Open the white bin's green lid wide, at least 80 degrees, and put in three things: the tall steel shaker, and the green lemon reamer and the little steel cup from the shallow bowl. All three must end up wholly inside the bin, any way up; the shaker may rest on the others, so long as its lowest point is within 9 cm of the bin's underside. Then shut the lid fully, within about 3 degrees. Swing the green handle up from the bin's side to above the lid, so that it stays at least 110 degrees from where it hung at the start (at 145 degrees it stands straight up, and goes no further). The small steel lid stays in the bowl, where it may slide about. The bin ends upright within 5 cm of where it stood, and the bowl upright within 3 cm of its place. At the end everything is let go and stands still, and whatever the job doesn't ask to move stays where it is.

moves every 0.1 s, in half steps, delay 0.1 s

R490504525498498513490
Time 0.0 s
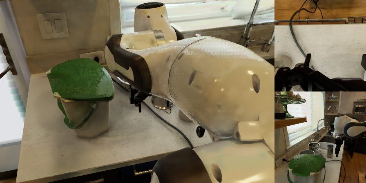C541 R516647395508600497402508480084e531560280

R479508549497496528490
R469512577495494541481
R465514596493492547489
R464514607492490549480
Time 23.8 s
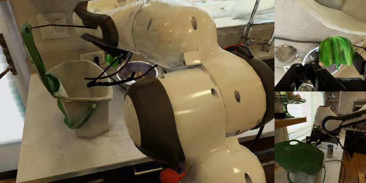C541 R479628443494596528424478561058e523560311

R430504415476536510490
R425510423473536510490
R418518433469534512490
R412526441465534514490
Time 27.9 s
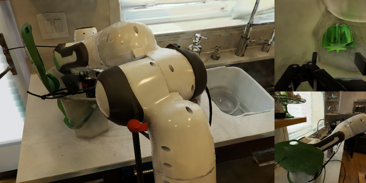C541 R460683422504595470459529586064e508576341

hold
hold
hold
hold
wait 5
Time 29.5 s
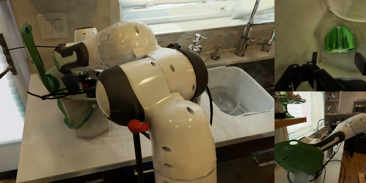C541 R461683421504595470459529586065e509575340

R481412516518504516500
R479390512520504520500
R477372501526502519500
R477362494530502519500
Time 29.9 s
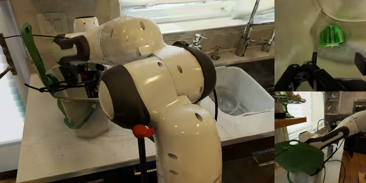C541 R459671425499598479458519589065e511571335

R481354486531500515500
R486348482528498513500
R498350486525494510500
R507354493520490507500
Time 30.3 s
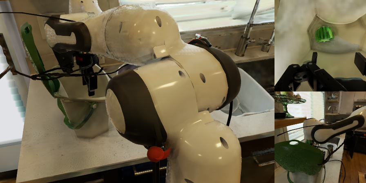C541 R456648425493600495456501590065e516564322

R531388505520480502500
R549416518521470495500
R564452531523464492500
R572476537524460488500
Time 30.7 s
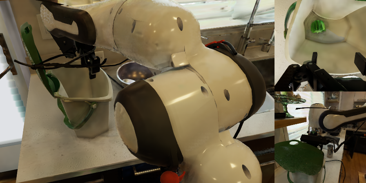C541 R460630426492599508446489583065e520561312

R573494543525458489500
R571500542525458489500
R570504543523456489500
R569506545521454488500
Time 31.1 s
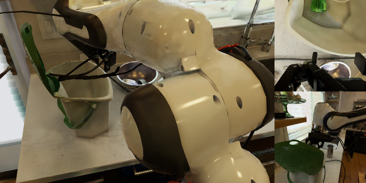C541 R471628432495598519428483568065e522560308

R568510549518452488500
R566516552515452489500
R562522557511450488500
R560528561508450489500
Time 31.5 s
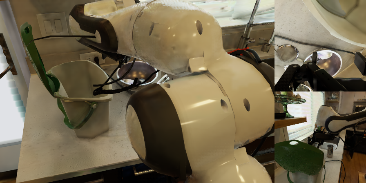C541 R481629439496596527413483546065e524560307

R554532569505448489500
R549538575503448490500
R544542579501450491500
R541540584499450492500
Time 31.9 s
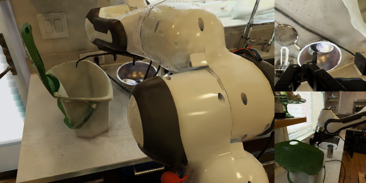C541 R491633446496596529403490521065e525560311

R538538587499450492500
R536536590499448492500
R530538591497448493500
R528540592496450492500
